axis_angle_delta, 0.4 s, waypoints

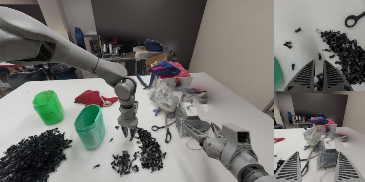R 229 -255 213, 93 1 -36, 1 -100 -1, 119. L 285 72 52, 0 1 -100, -38 -92 -1, 29. Base. Camera -105 27 628, 83 0 -55, 0 -100 -1

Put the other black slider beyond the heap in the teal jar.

right position: 0.0 0.0 0.0; gripper: 11.9
left position: 0.1 -0.6 -3.4; rotation: -0.96 0.27 0.08 0.4; gripper: 3.1
base: 0.0 0.0 0.0
